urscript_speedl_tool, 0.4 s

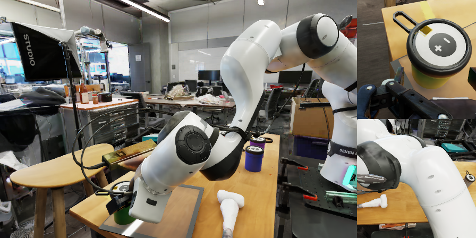R -147 349 457, -50 70 50, 70 0 71, 82. Camera 426, 0 23 97, 100 1 0

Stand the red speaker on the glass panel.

speedl(in_tool([0.037, 0.112, -0.063, -0.10, 0.00, 0.09]), a=5)
rq_move(0)
